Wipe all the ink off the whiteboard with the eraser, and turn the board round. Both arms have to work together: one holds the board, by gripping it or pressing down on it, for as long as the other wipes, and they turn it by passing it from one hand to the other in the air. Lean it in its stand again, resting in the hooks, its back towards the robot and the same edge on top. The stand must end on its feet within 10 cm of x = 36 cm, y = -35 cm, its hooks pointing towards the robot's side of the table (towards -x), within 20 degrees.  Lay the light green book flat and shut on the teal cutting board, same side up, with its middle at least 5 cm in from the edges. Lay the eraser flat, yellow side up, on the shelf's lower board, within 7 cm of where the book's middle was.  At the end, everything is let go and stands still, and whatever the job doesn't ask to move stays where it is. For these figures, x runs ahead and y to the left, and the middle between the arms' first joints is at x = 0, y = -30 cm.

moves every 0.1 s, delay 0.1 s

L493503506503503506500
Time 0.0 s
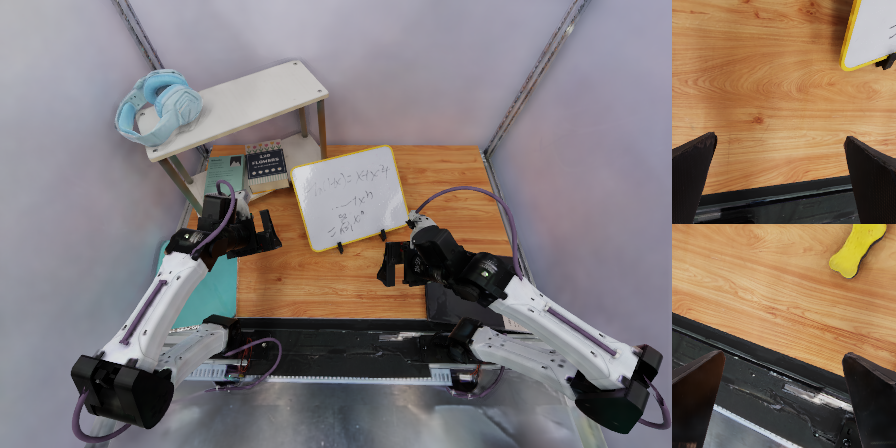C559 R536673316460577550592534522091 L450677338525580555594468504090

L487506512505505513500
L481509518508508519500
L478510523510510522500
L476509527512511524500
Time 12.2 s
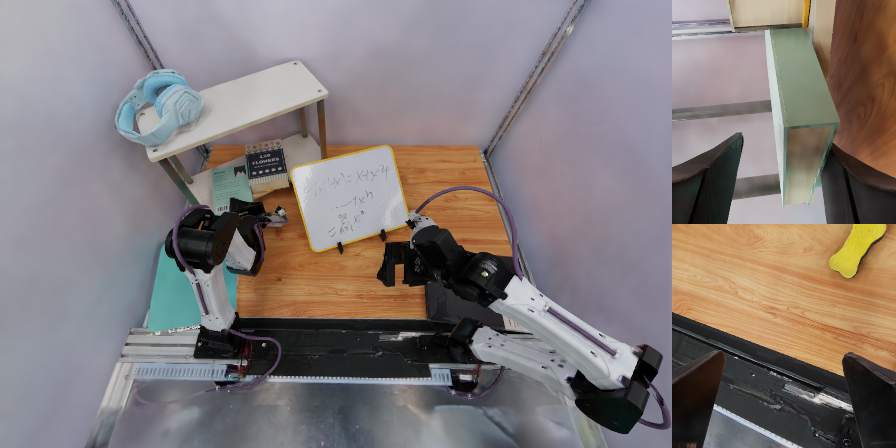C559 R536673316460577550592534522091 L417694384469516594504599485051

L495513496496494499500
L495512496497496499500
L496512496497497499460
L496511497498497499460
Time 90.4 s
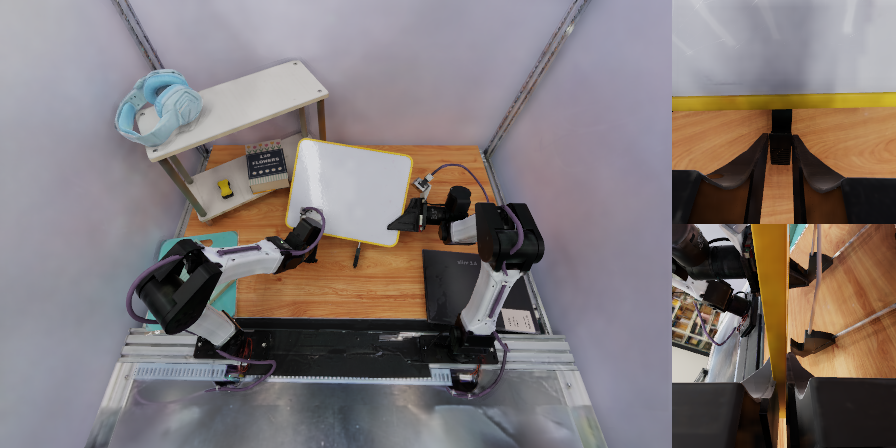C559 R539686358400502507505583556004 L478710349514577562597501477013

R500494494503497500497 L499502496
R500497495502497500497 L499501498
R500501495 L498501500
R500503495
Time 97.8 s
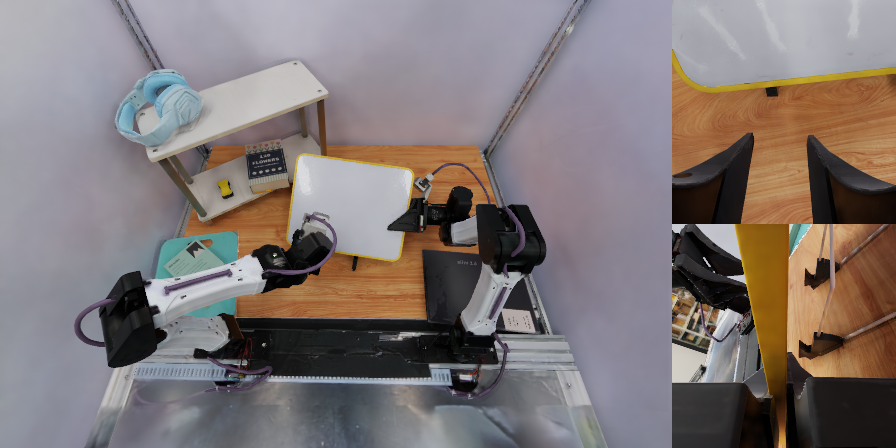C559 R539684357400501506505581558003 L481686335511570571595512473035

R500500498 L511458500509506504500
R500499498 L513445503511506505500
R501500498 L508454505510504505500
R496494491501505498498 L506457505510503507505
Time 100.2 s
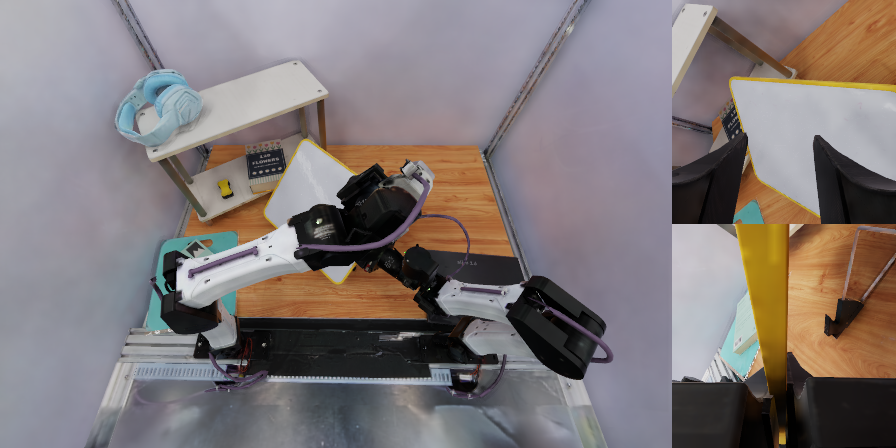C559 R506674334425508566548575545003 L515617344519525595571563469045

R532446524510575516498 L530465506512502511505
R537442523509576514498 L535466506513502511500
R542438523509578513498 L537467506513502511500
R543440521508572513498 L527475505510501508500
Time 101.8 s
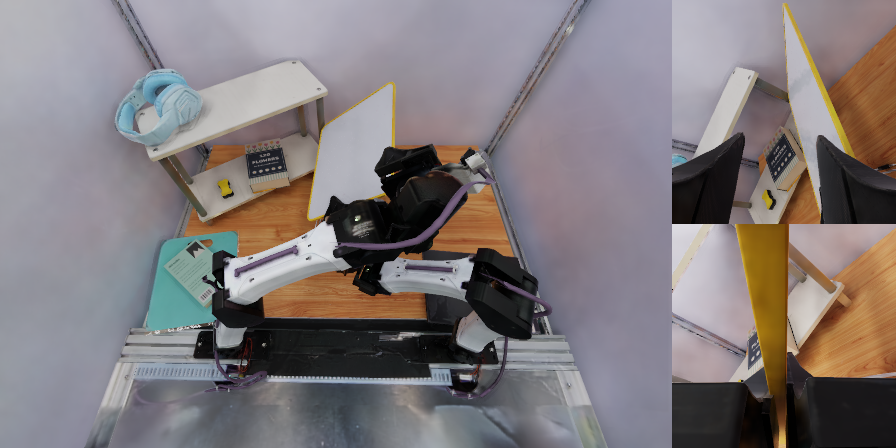C559 R497649358504498600569573499003 L530602346520510597559578480049

R527479544499528501498
R529479553500527503498
R529477559501526505498
R523481534501521504498
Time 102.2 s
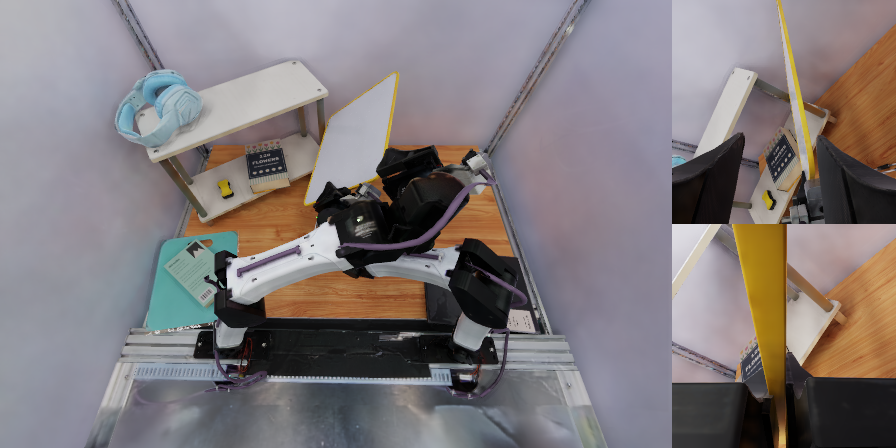C559 R498646374516498599569571490003 L531602346520510597559578480049

R516481512501519503498
R517480507501519503498
R520480509501520504498
R520480508501519504498
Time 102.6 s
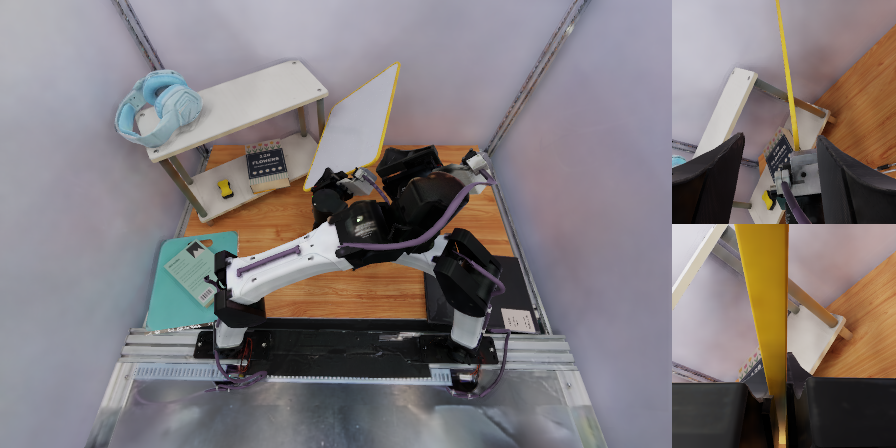C559 R495645378518499598570571488003 L531602346520510597559578480049

R521480507501518505498
R520480506501518505498
R520480506502518505498
R519480506502517506498
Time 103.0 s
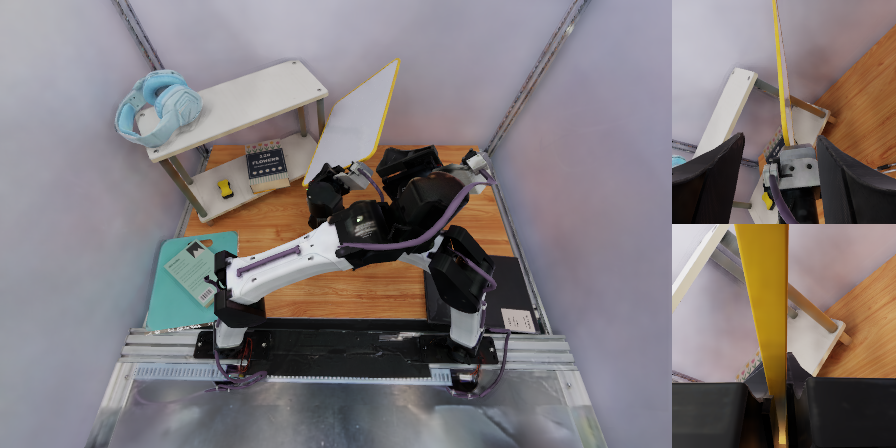C559 R494643381520499598570570486003 L531602346520510597559578480049

R520481504502517506498
R520481501502516506498
R521481499503516506498
R521482498503515506498
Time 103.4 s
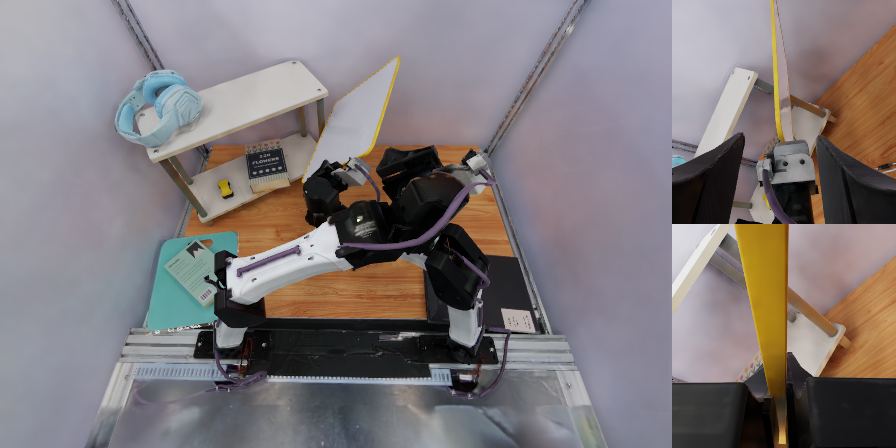C559 R494643383521500598571569485003 L531602346520511597559578480049

R521482498503515507498
R521482498503515507498
R521483498503515506498
R522486497503514505498
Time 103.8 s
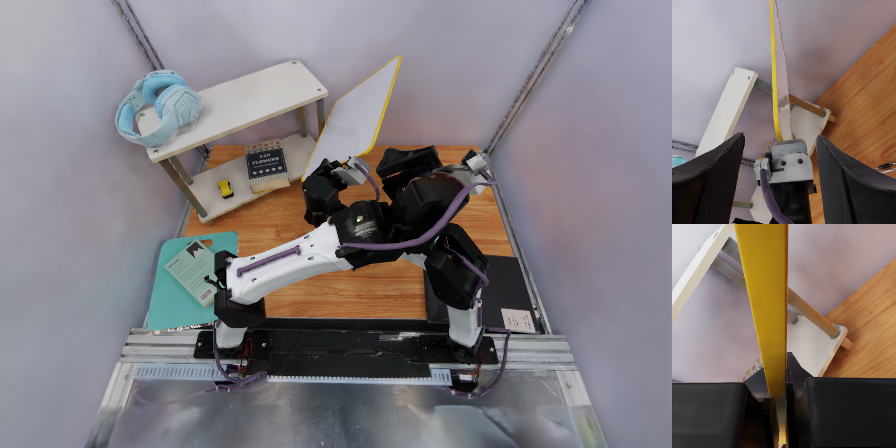C559 R493642383522499597569570485003 L531602346520511597559578480049

R521492496501514504498
R521498496500513502498
R520501496499512500498
R519504496498511499498
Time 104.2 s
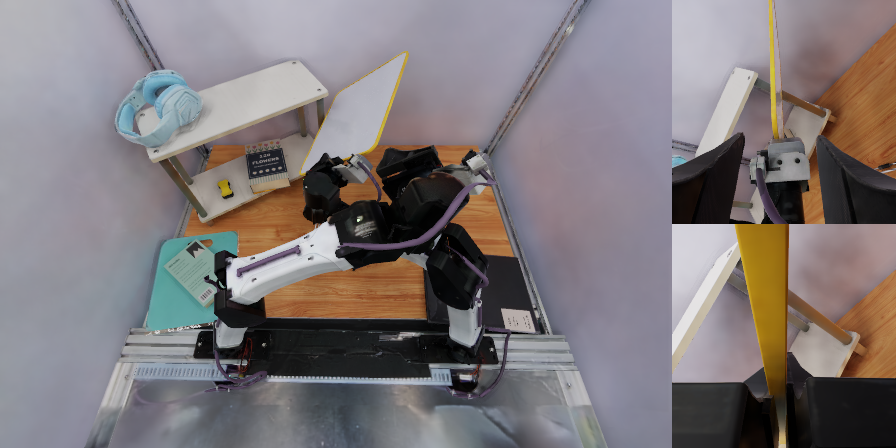C559 R494638384526497597565575485003 L531602346520511597559578480049

R516504496498510498498
R513505497498508498498
R510504497498505498498
R506504498498503498498
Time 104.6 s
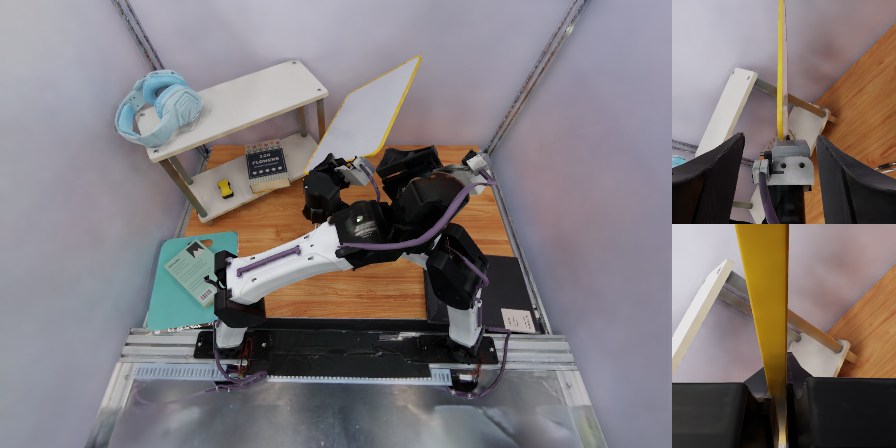C559 R498638383532498595563575480003 L531602346520511597559578479049

R503503499
R501503499
R500502499
hold
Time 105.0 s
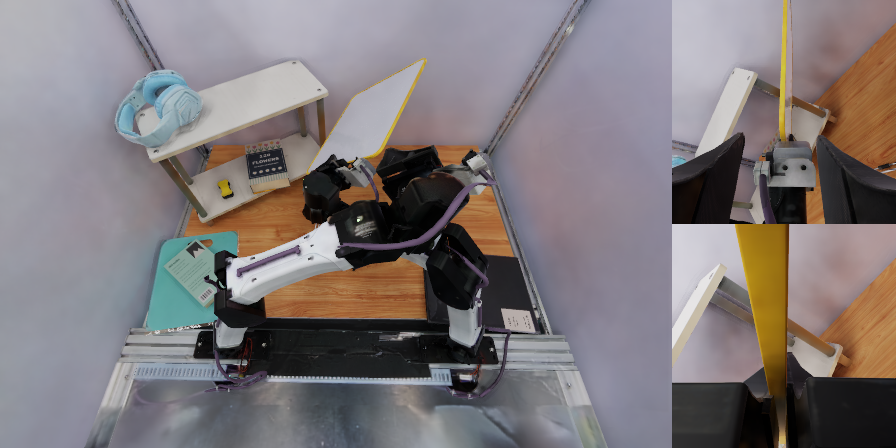C559 R499639383535498594564574478003 L531602346520511597559578479049

hold
hold
hold
hold
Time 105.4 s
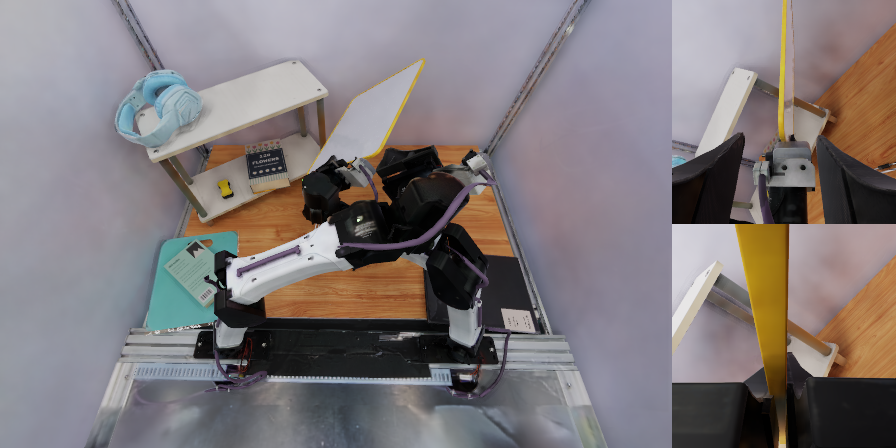C559 R499639383535499594564573477003 L531602346520511597559578479049

hold
R499498500
L496506511498500499500
L492511522497500497500
L488517534496501496500
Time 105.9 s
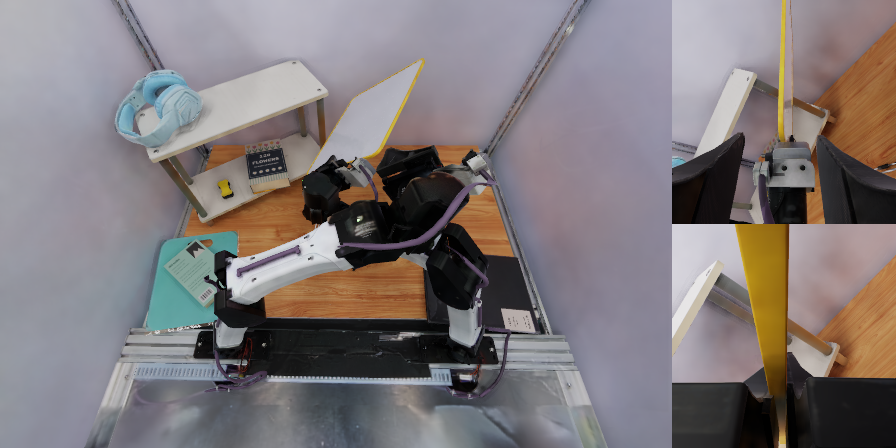C559 R499639383534499594564573477003 L531603347521511597559578478049

L485522542495501495500
L489513532497502493500
L495504527499502491492
L500500522500503491492
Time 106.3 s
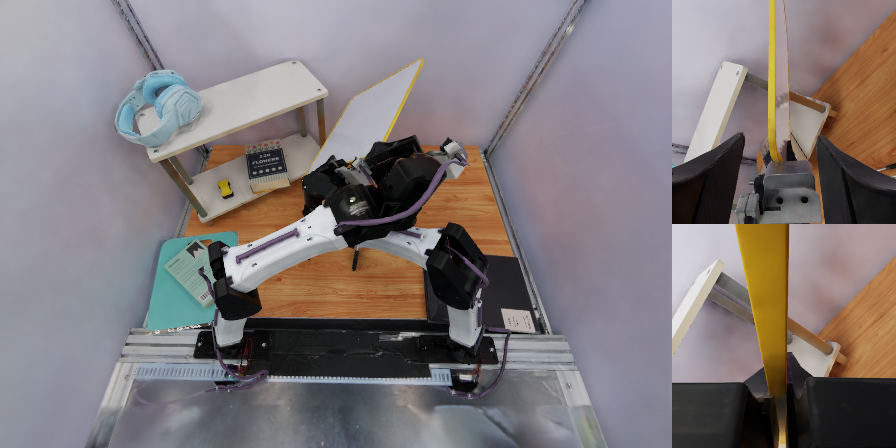C559 R498639383534499594564573478003 L526611359518517597557578476048

L502500521500502492494
L501502518500501494500
L501504517501501496493
L504505515501501496493
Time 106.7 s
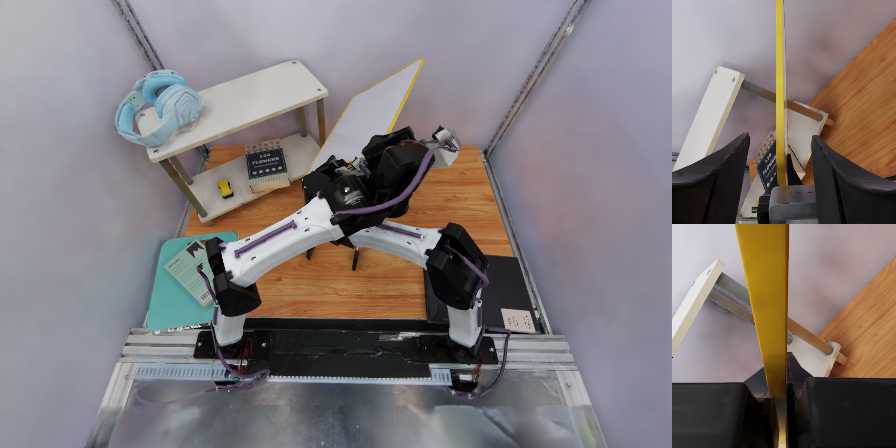C559 R498639383534499594564573478003 L525610365520516597560575474041

L506507515501501497495
L505509514
L505511514
L506512514
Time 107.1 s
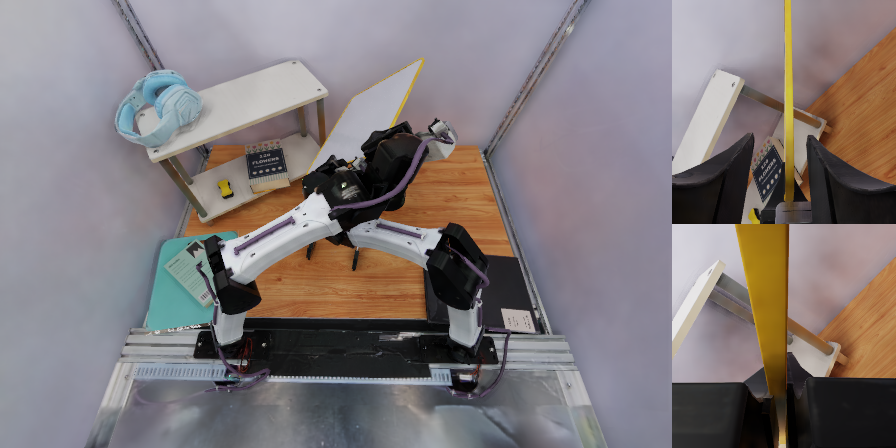C559 R499639383534499594564573478003 L525609368521515597563573475035

L507514515
L507514513
L507511510
L506508507
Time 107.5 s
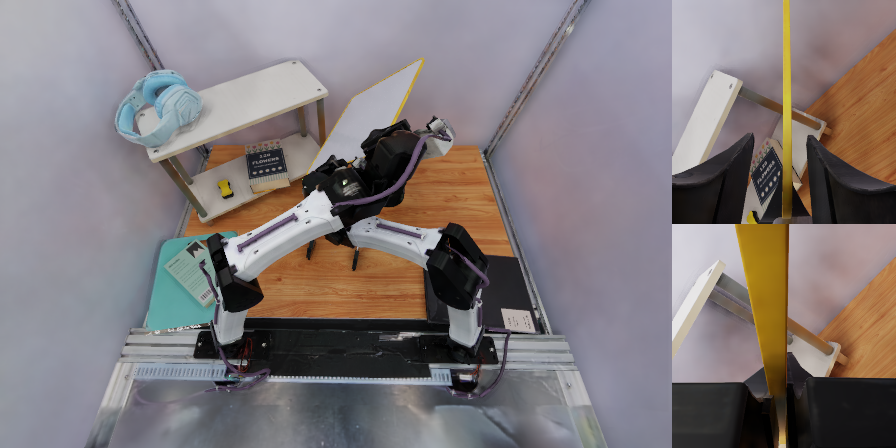C559 R499639383534499594564573478003 L525611371521515597563573475035

L505506506
L504505505
L504505505
L503505505
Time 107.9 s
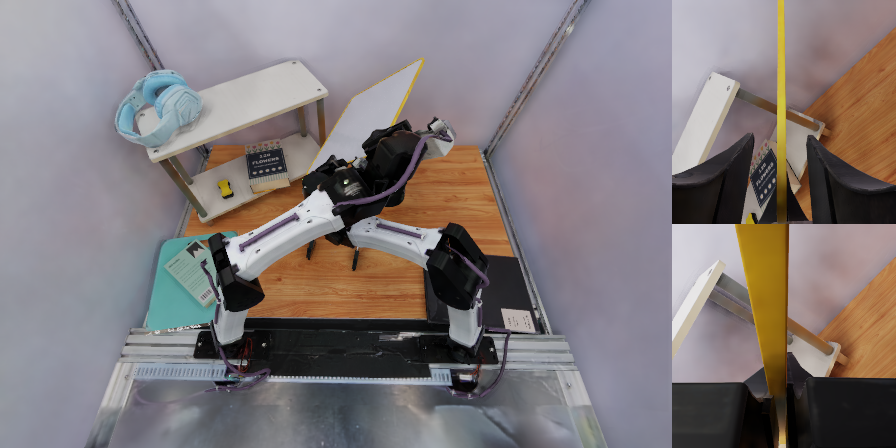C559 R499639383534499594564573478003 L526612371522515596563573474035

L502506504
L501505502
L501505501
L501504500
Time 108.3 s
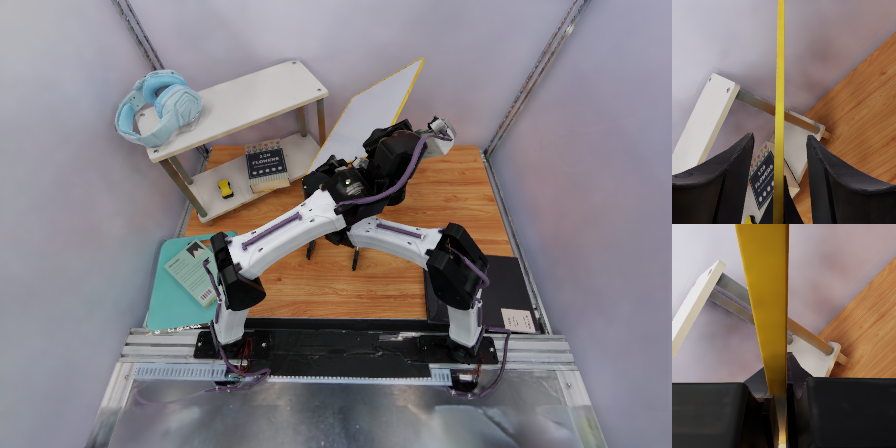C559 R499639383534499594564573478003 L527612372522514597563573475035

L500503499
L500502499
hold
hold
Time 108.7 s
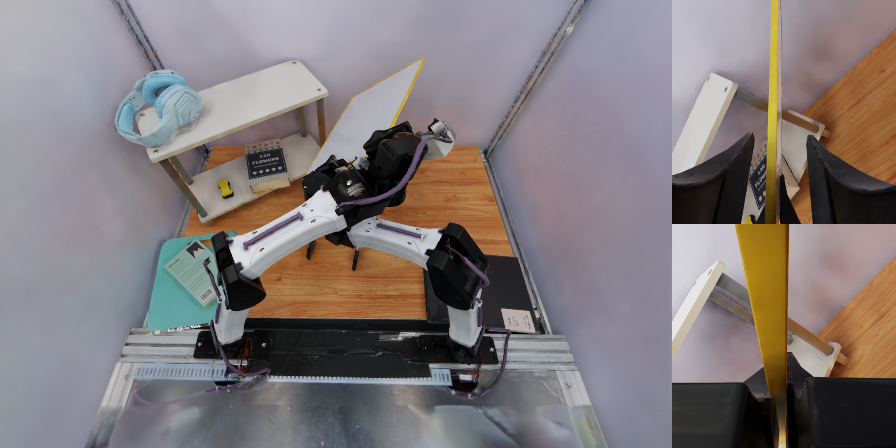C559 R499639383534499594564573478003 L527613372521515597563574475035

hold
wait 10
L498497500500500500484
L496495501500500500484
L496495501500500500470
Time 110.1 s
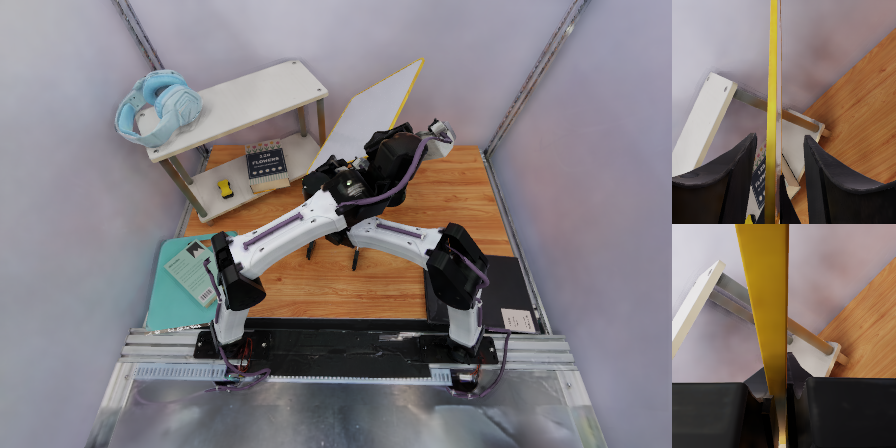C559 R499639383534499594564573478003 L527614372521515596562574474025

L497494501500500499481
L497495501500500499489
L499497500500500499495
L499497500500500499495
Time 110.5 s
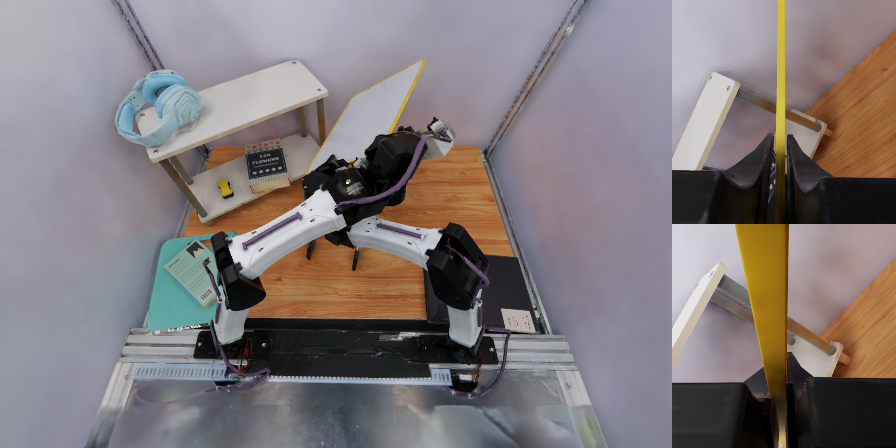C559 R499639383534499594563575478003 L526613372521515597562574475006

L499497500500500499495
R503505499497499491498 L499499501496501493495
R506509499494499484498 L499502501491501487495
R511514499491499477498 L499500503488501481495
R514516499489499475498 L500501504487501478495
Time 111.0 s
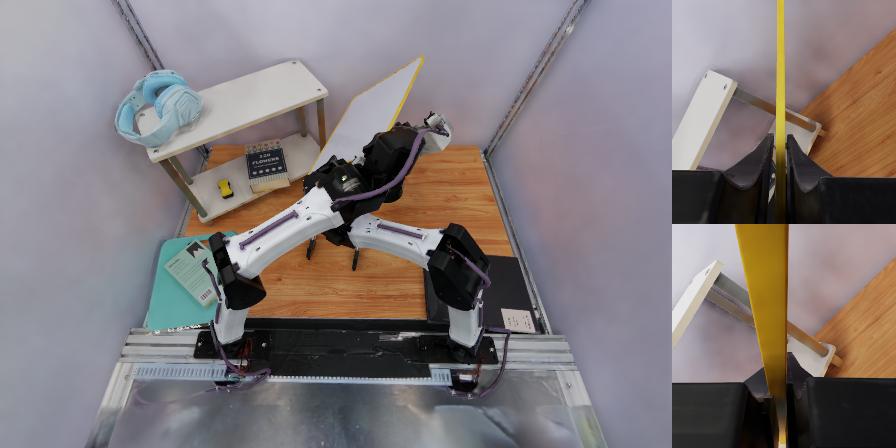C559 R500639382534499594570567476003 L525610373522517596569567472006

R517519500488499473498 L500502506487502475495
R519520500488500472498 L501502508487502474495
R519519500488500473498 L502501508488502473495
R519516500489500473498 L502498508489503473495
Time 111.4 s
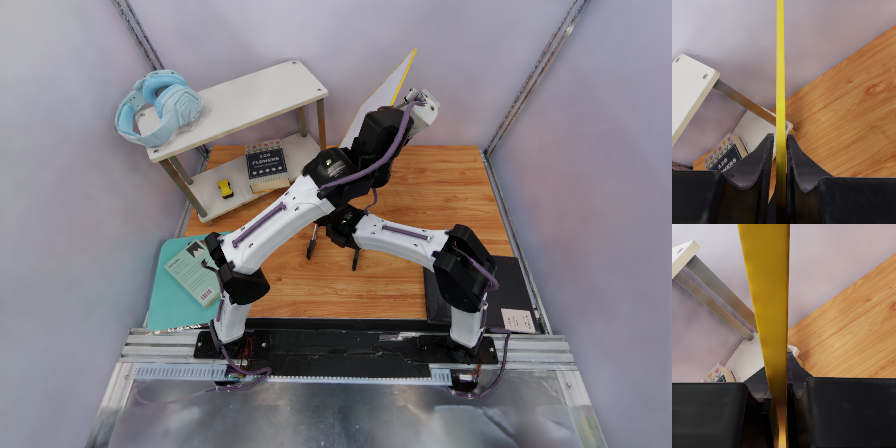C559 R504642381533500594582550471003 L522608375525521594580550467006

R520516500489500473498 L502499508490503472495
R520516499489500472498 L501497508490503470495
R519512498489500472498 L499494507491503470495
R518509496489500473498 L498492505492503469495
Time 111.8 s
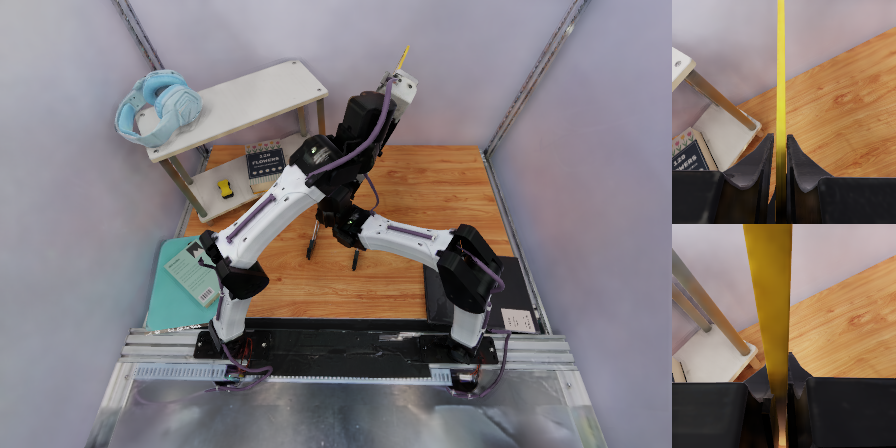C559 R510646381534501594591524466003 L520609379531525592590524463006

R518509497489500473498 L498492505492503469495
R520509498489500472498 L499492506493503468495
R522509498490500472498 L500493507493503467495
R523508499490501472498 L500494507494503467495
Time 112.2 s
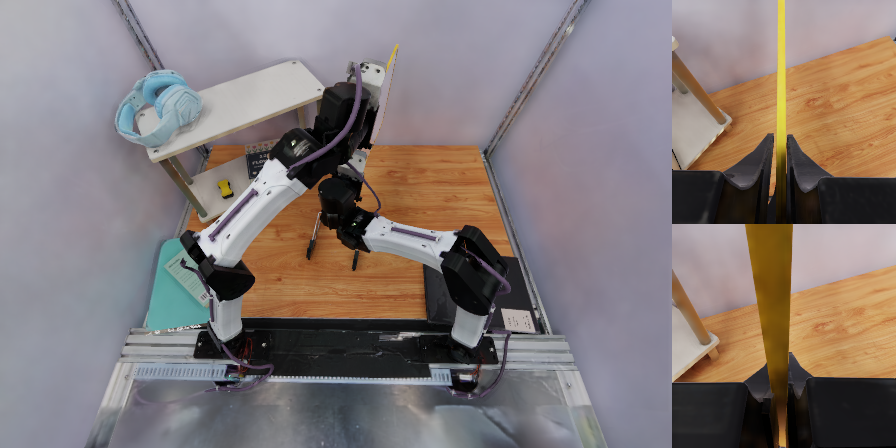C559 R515648380534502594594499466003 L515610381536526590593499463006

R522507499491501473498 L499494507495503467495
R520505499491501473498 L499493506496503468495
R521504499491501473498 L499494506496503467495
R522503499491501473498 L498494506497503466495
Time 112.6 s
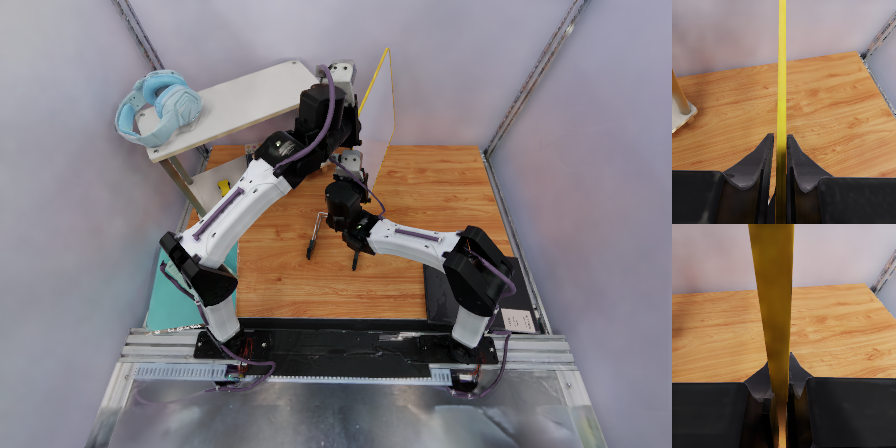C559 R519650379535501594591476466003 L512613384541525588590477464006

R521502500491501473498 L499495506497503467495
R520501500492501474498 L499495505498503468495
R519500500493501474498 L499494505499503467495
R520500500492501473498 L499495504499504466495
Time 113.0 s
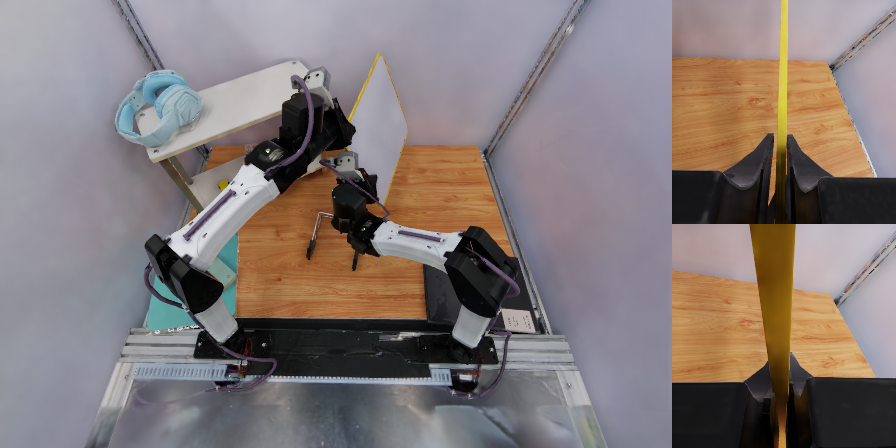C559 R525651378536501593582452468003 L509617386546522586582452468006

R519500500492500473498 L498498504498503466495
R518499500492500474498 L497498504499503467495
R514498501495500481498 L499492502501502473495
R509499501497500487498 L499491500503501480495
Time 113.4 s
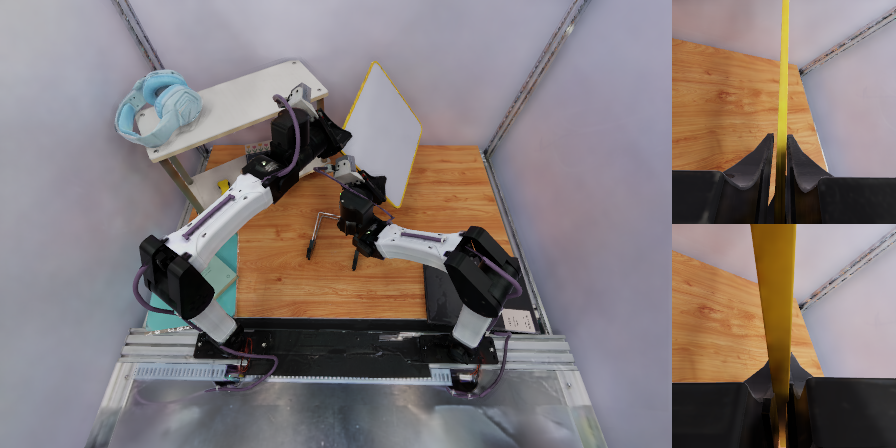C559 R531653377538499593565429473003 L506625389552516584565429473006

R505499502499499492498 L499489499504500486495
R503501502499499494498 L498491499504500489495
R502502502499499496498 L497493499503499491495
R502502502499499497498 L496494499503499492495
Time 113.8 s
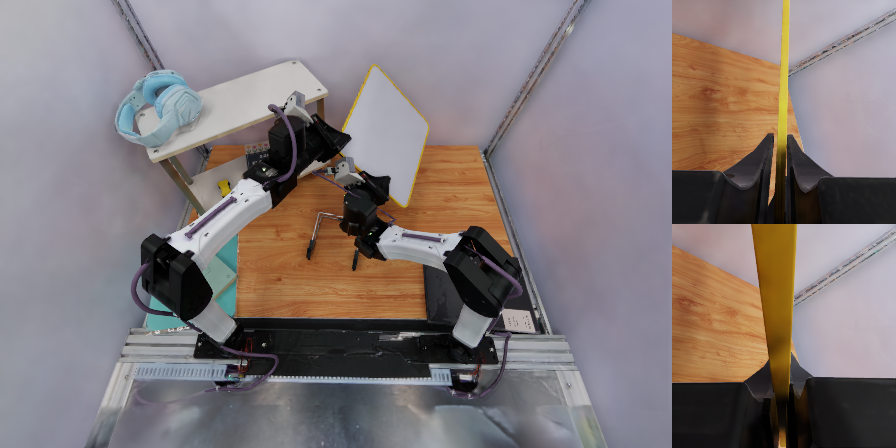C559 R533652377538498592559424474003 L506627389553514584560424474006

R502503502499498497498 L496496499503499493495
R502503502 L495498499503499494495
R502503503500499498498 L495498500503499495495
R501502503 L494497500503498496495
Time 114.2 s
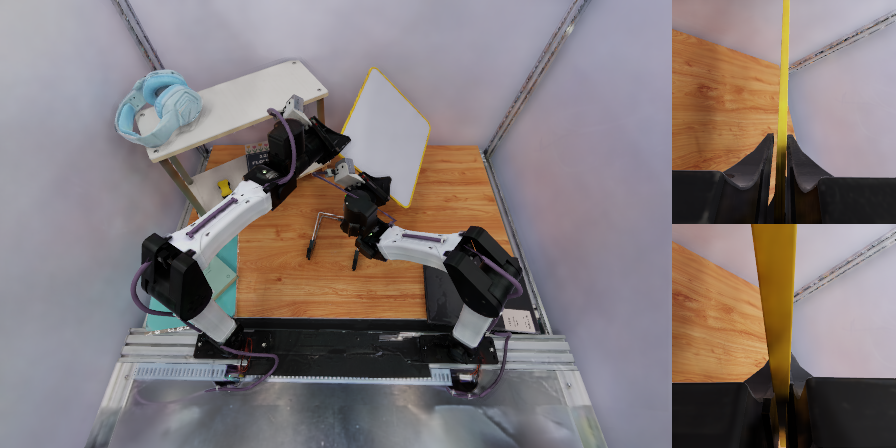C559 R533653377538498592557422475003 L506628389553513583558422475006

R501501503 L495495499503498496495
R501502503 L495495499503498497495
R501502504 L495495499503498497495
R500502503 L495495499503498497495
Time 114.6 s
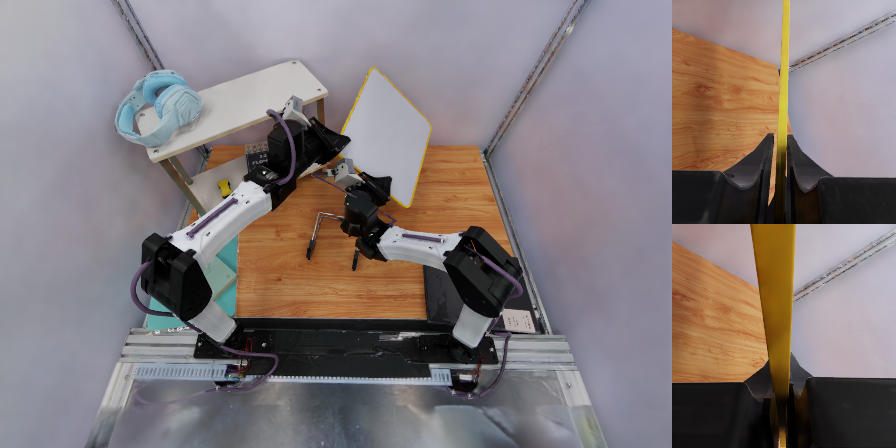C559 R534652377538498592556421475003 L506628389554513583557421476006

R499502503 L495495499503498497495
R498502502 L496495499503499498495
R499501502 L497493500503499498495
L499493500503500499495
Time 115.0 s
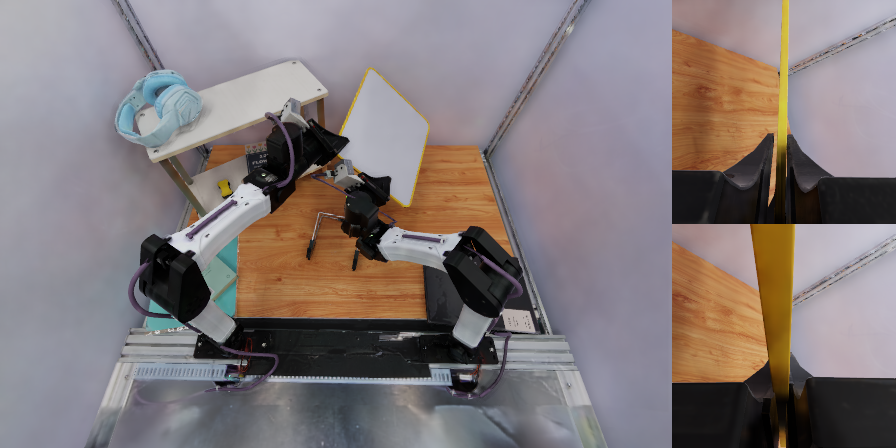C559 R533652377536498593556421476003 L505629389553512584556421476006

L499494500
L499495500
R501502500 L499495500
R501502500 L499495500
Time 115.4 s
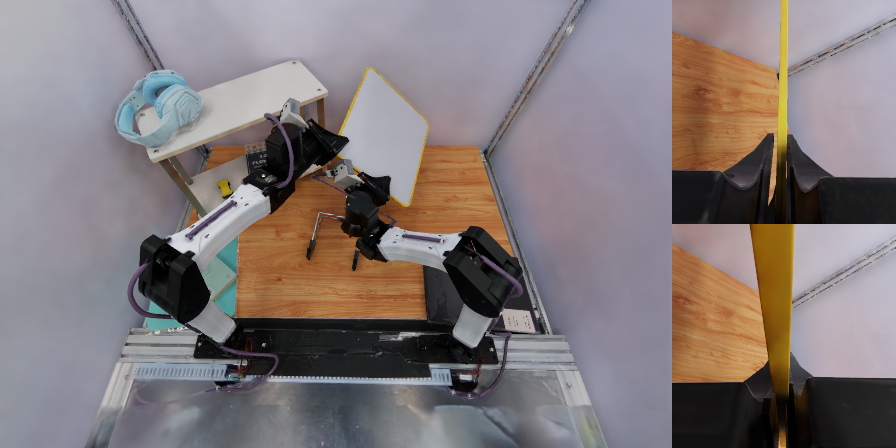C559 R533652377536497593557421476003 L505628389553511584556421475006

R501502500 L499496501
R501502500 L499496501
R501502500 L499497501
R501502500 L499497501
R501502500 L499497501
R501502500 L499497501
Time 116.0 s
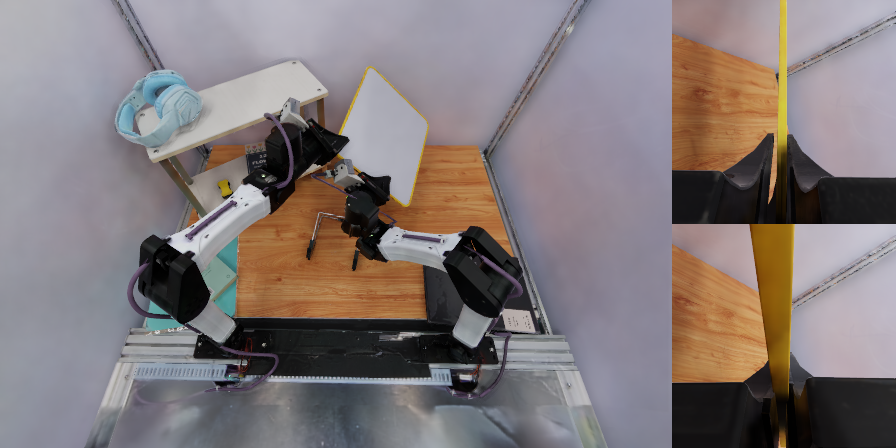C559 R533652377536497593557422476003 L505628389553510584555421474006

R501502500 L499497501
R501502500 L499498501
R501502500 L499498501
R501502500 L499498501
L499498500
L500498500
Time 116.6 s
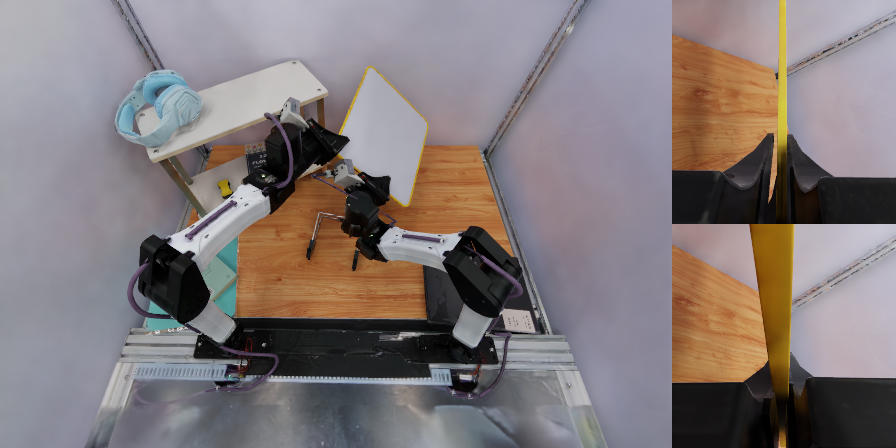C559 R533652377536497593558422476003 L505628389553510584556421474006

L500498500
R500501500499500499540 L500498500
R500501500499500499540 L500498500
R500501500498500498540
R500502500498500497511 L504496498
R500502500497500496506 L506495497
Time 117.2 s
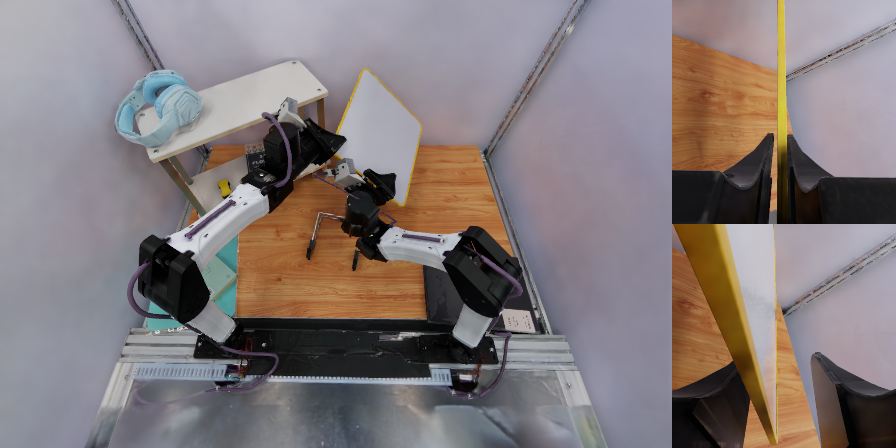C559 R533652377536497593560424474050 L503629390551511585557421476006

R500502500497500496500 L505495497
R500502500497500496500 L504495498
R500501500498500497500 L504495498
L504495498
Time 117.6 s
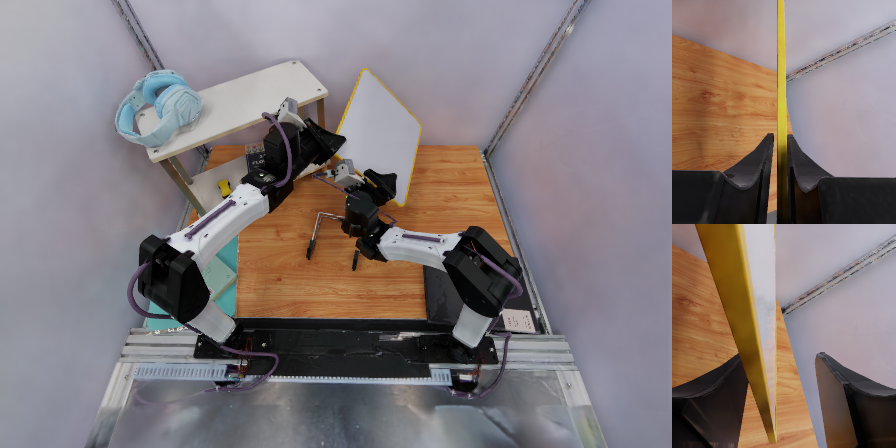C559 R533653377536498593558422476050 L503629390551511585557421476006

L504495498
L503496498
L502496499
R500498500 L501496500
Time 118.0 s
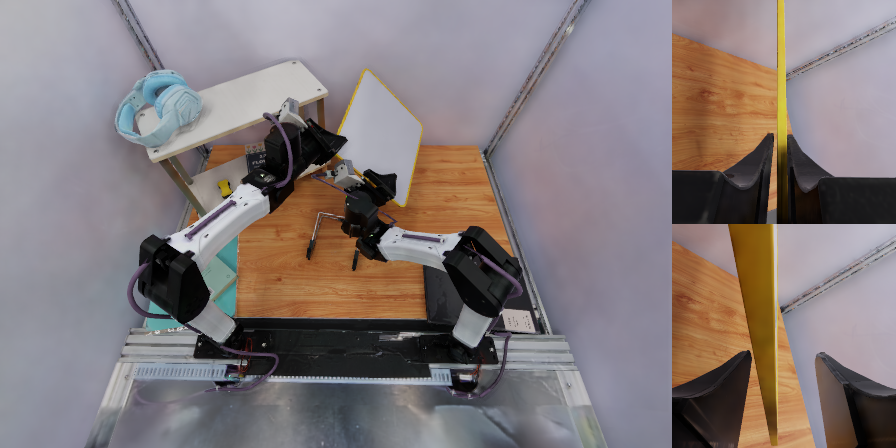C559 R533653377536498593557422476050 L504629390552511585557421475006

L501496500
L501496500
L501496500
L501496500
L500496500
L500496500
L500497500
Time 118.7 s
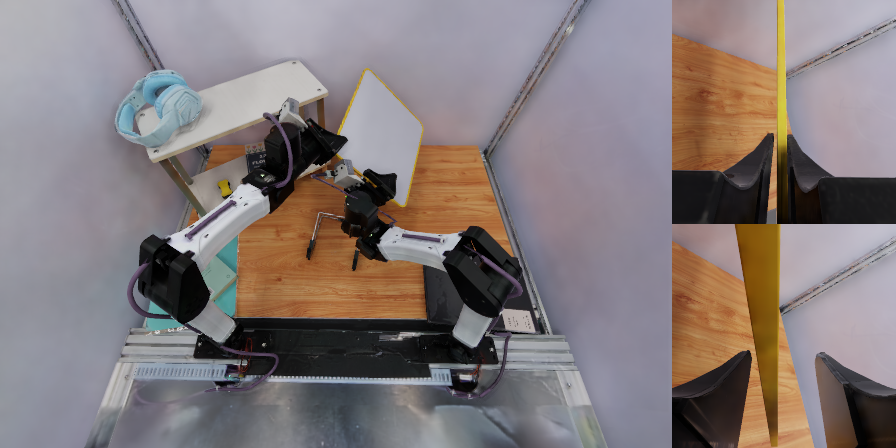C559 R533653377536498593557421476050 L504628390552510585556421475006

L500497500
L500498500
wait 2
R499503486
R498507472
R498512459500500501509
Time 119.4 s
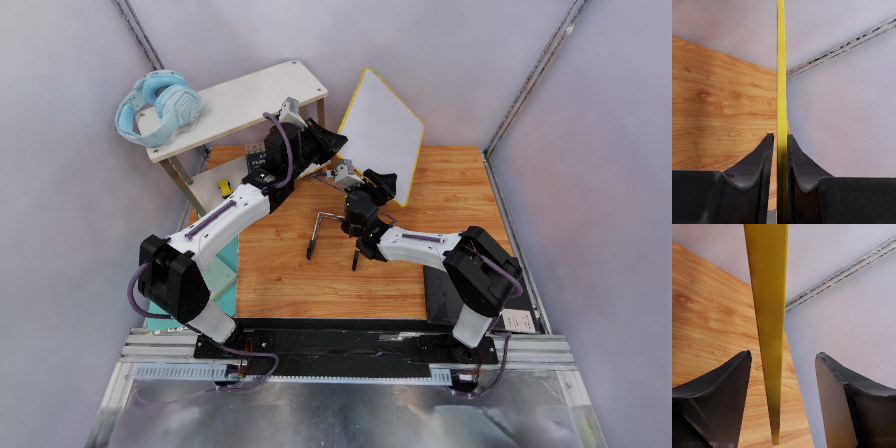C559 R533653376537498593557421476050 L504628390552510585556421475006

R498515449500499501509
R498513449501500502507
R499518457501499507500
R497524464500499511500
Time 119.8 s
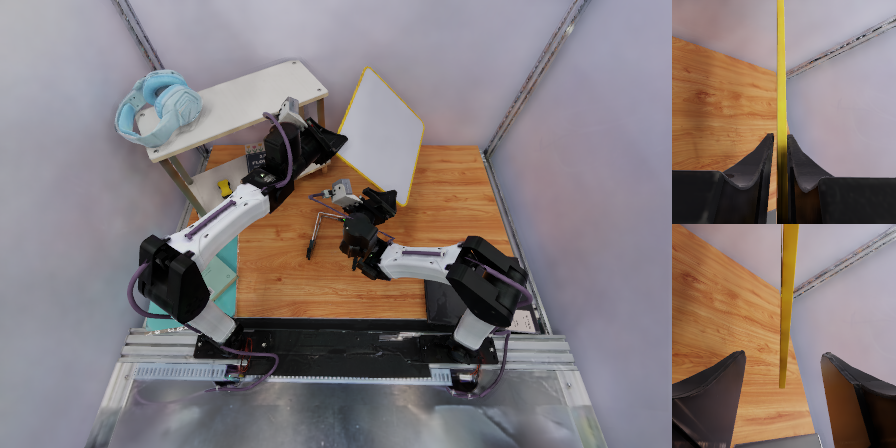C559 R531657364535498594557421477059 L504628390552510585556421474006

R496532471498498515500
R494538475497497517500
R495545479494497518495
R495548482493497518495
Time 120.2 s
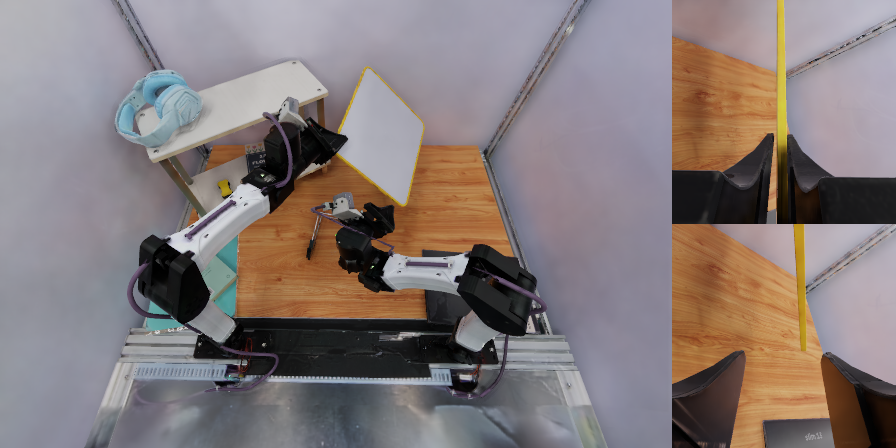C559 R529664356532505594570432479058 L504628390552510585556421475006

R494547484491498520494
R491543484490498522500
R489539482488500524500
R490539479487500523500
